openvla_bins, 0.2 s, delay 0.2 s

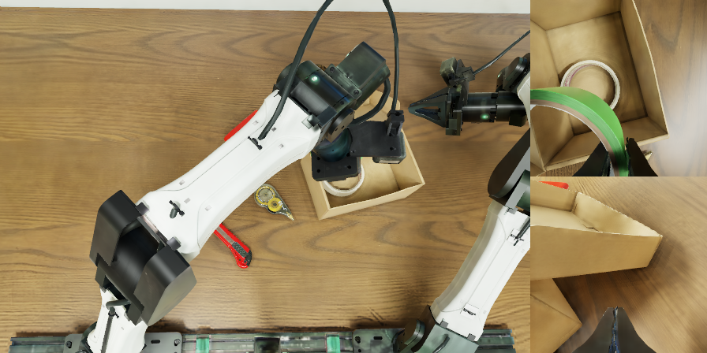R 311 -142 813, -87 -8 48, 39 -73 57, 0. L 131 -20 647, 38 31 87, -1 94 -34, 10. Camera 786, 3 -33 -94

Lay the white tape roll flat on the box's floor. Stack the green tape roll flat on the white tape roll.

128 128 128 128 128 128 0 143 137 141 128 129 128 0
